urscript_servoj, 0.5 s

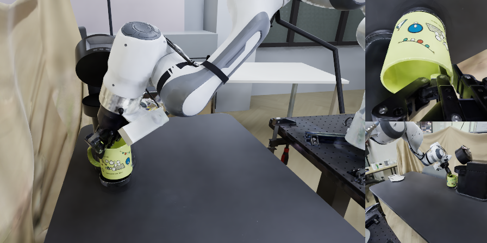R joints 11 55 -11 -75 -21 147 62, 822 0 127, 35 -30 -89, 64 77 -1, 9. Camera 719 602 460, -16 -90 -39, -98 17 0
servoj([0.1979, 0.9634, -0.1907, -1.3168, -0.3597, 2.5639, 1.0820])
rq_move(227)

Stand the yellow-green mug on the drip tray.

servoj([0.1979, 0.9862, -0.1973, -1.3094, -0.3643, 2.5958, 1.0937])
rq_move(255)
